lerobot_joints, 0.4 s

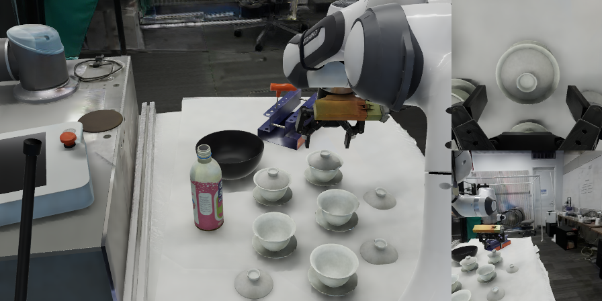R joints 0 34 4 -91 -1 131 0, 718 42 101, 9 4 -100, 6 -100 -4, 85. Camera -253 203 732, 83 6 -55, 5 -100 -4
{"j1.pos": -0.4, "j2.pos": 34.3, "j3.pos": 3.7, "j4.pos": -90.9, "j5.pos": -1.3, "j6.pos": 131.0, "j7.pos": 0.1, "grip.pos": 100}

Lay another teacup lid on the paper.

{"j1.pos": 1.2, "j2.pos": 36.4, "j3.pos": 2.6, "j4.pos": -88.9, "j5.pos": -3.0, "j6.pos": 130.0, "j7.pos": 2.6, "grip.pos": 100}
